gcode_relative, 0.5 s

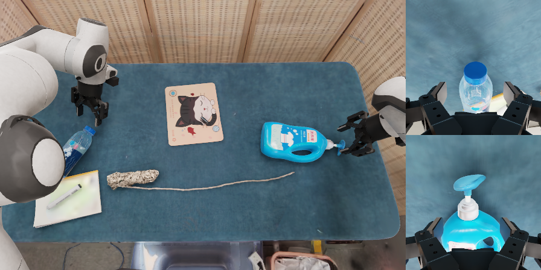R 558 -461 92, 0 37 -93, -100 4 1, 72. L 567 415 87, -51 25 -82, -44 -90 0, 72. Camera 206 -7 868, 39 2 -92, 8 -100 1

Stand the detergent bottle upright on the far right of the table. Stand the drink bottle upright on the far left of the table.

T1 G91 G1 X-0.3 Y11.4 Z-32.1 A-0.1 B0.3 C-0.1 S59.9
T2 G91 G1 X-16.3 Y6.8 Z-28.0 A0.1 B0.1 C-0.1 S59.3
